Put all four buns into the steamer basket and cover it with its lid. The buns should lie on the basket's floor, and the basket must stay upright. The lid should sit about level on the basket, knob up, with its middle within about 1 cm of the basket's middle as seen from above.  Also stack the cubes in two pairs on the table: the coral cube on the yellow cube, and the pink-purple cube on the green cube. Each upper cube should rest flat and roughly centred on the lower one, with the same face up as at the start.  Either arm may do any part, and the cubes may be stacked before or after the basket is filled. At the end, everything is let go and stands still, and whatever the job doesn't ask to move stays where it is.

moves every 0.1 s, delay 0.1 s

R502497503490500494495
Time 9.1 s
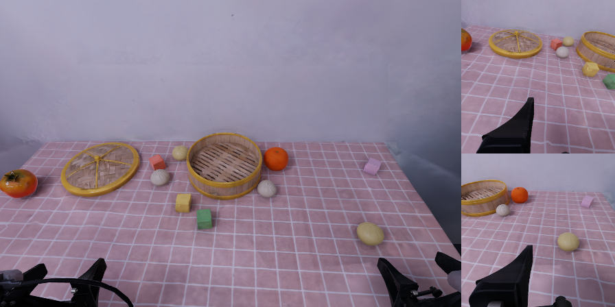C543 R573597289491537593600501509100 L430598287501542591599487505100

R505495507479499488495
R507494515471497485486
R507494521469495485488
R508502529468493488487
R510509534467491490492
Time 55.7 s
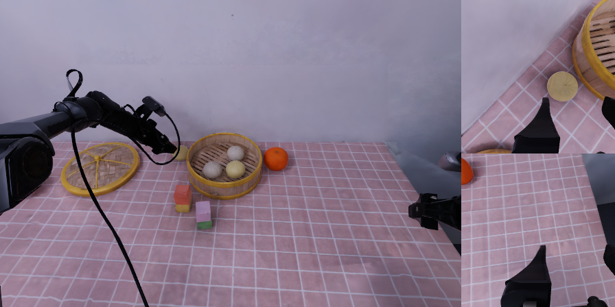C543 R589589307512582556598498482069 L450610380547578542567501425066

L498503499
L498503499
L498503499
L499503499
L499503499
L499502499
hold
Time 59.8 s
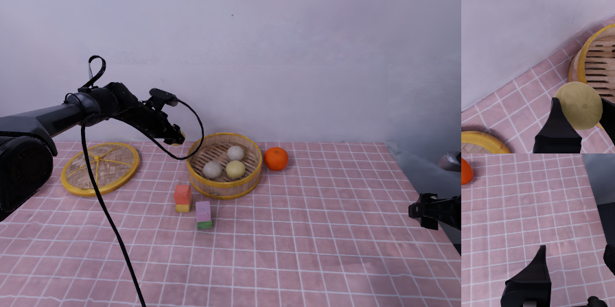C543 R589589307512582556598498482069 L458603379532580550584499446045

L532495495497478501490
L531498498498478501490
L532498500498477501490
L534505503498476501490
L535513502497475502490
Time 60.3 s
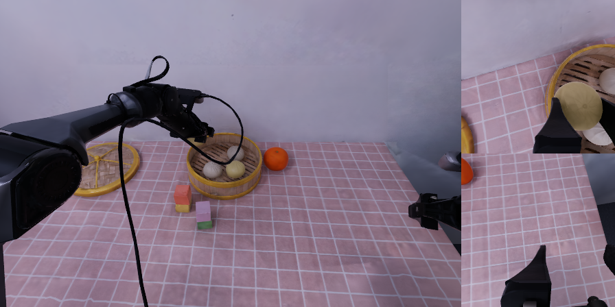C543 R589589307512582556598498482069 L472601377517583553596499470045

L527525502497481502490
L518532503499487502490
L507532505500494502490
L499529507501497501490
L497520508
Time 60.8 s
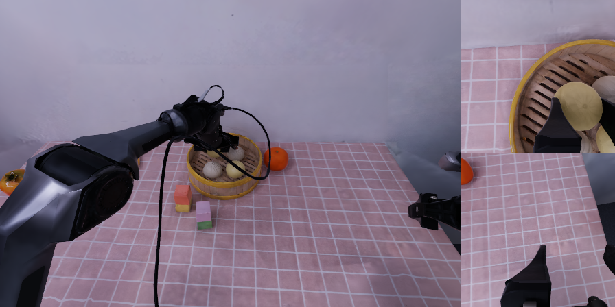C543 R589589307512582556598498482069 L485613377504586551600499493045

L496515507
L496510504
L495506503
L494503502
L494502502
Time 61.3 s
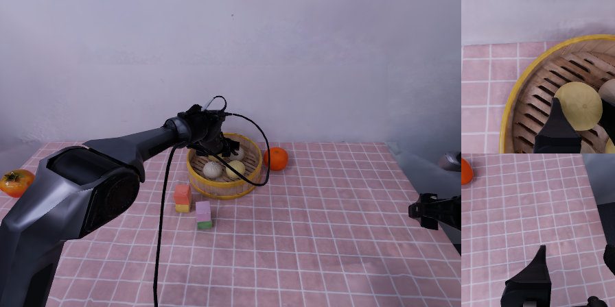C543 R589589307512582556598498482069 L486617378505585552600499494045

L494502502
L494502502
L495502502
L495501501
L496501501
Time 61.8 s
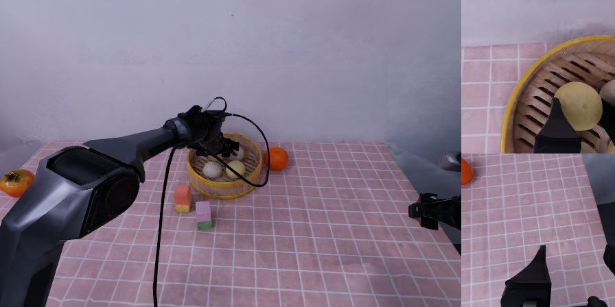C543 R589589307512582556598498482069 L486617378504585553600499493045

L497501500
L497501500
L498501499
hold
hold
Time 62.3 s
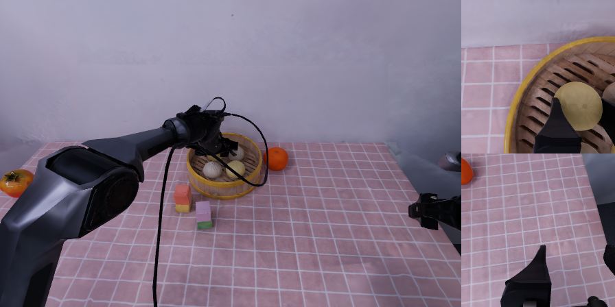C543 R589589307512582556598498482069 L485618379504585553600499494045

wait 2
L501499500500500500518
L501499500500500500518
L500486495500500500515
L500474490
L490460485
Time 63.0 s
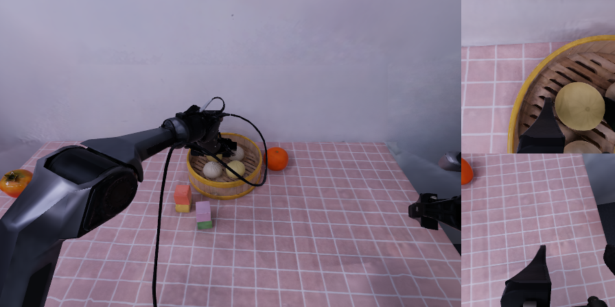C543 R589589307512582556598498482069 L484618379503585553600500494061

L481452482
L462457482499500499495
L446466484498498499495
L434479488497498499492
L430488490497498500494
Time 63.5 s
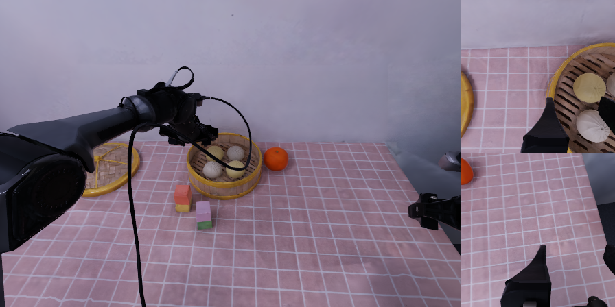C543 R589589307512582556598498482069 L468601372501586552600500497056

L430494492497499500493
L431496495498499499500
L431496496499499499500
L431495497500499499500
L431495498500500499500
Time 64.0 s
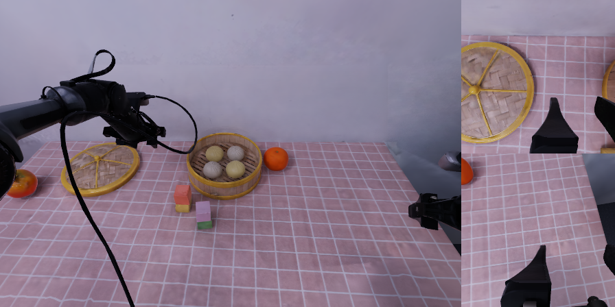C543 R589589307512582556598498482070 L435600368498589546600501503048

L431495499500500499500
L433497498499500499500
L436498499499500499500
L451503501
L465508502
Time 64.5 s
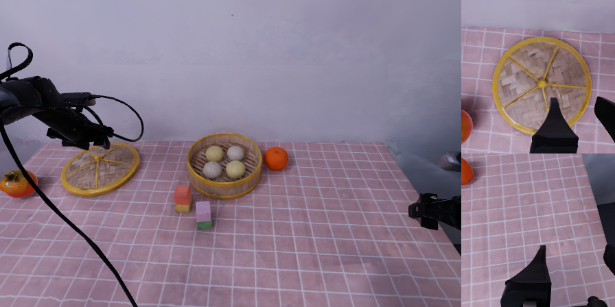C543 R589589307512582556598498482070 L404600366496590544600501506048

L484506503
L498502505
L504498507
L505498507
L505498507
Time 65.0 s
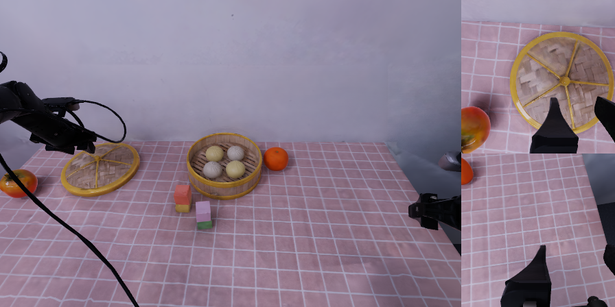C543 R589589307512582556598498482070 L397603365497590543600501506048

L505498506
L504498504
L503499502
L502500501
hold
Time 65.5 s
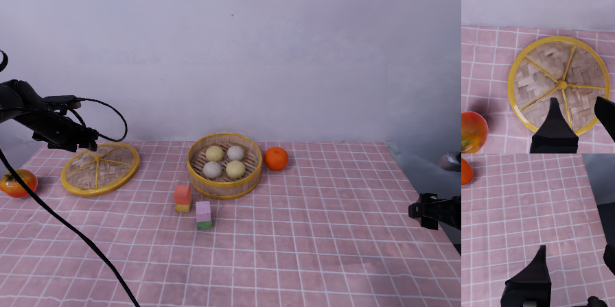C543 R589589307512582556598498482070 L398602366498590544600500505048

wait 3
L500513506
L500526513
L500535518
L500537519
L499529516
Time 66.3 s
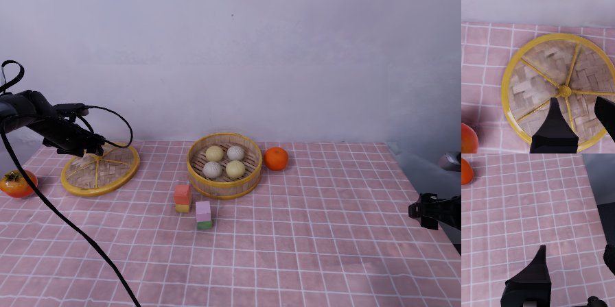C543 R589589307512582556598498482070 L398609369498590543600500505048

L499520513
L498509509
L499502505
L499498503
L499498502
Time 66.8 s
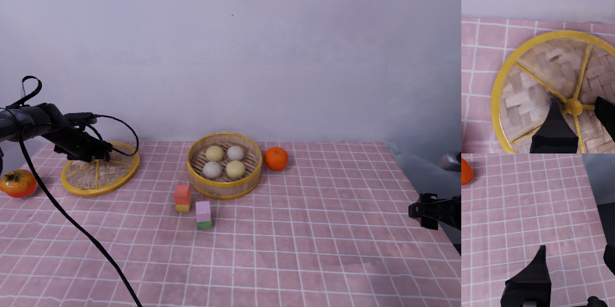C543 R589589307512582556598498482070 L398618373498590543600500505048

L499498502
L499498502
L499498502
hold
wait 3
L500500499500500500460
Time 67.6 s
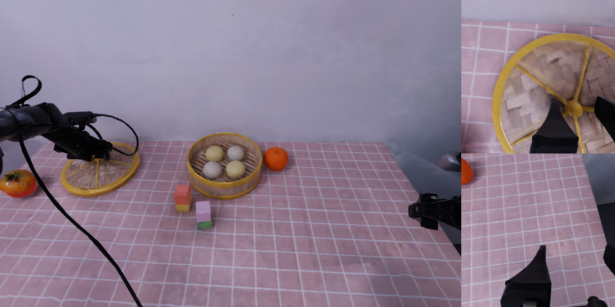C543 R589589307512582556598498482070 L398618374498590544600500505048

L501500499499500500460
L501500499499500500468
L501500499499500500486
L506488498499500500486
L513476497499500500486
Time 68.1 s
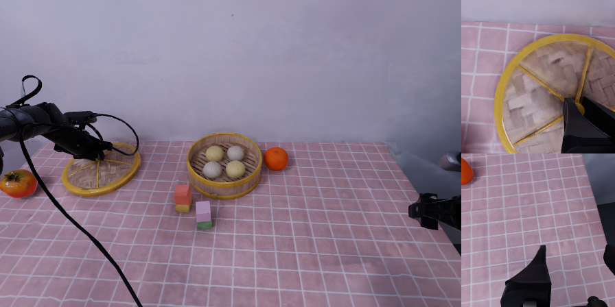C543 R589589307512582556598498482070 L398618374498590544600500504015

L528459497500503500490
L541444498501506501490
L555441500502509501490
L564447499502511501490
L570462497502512500490
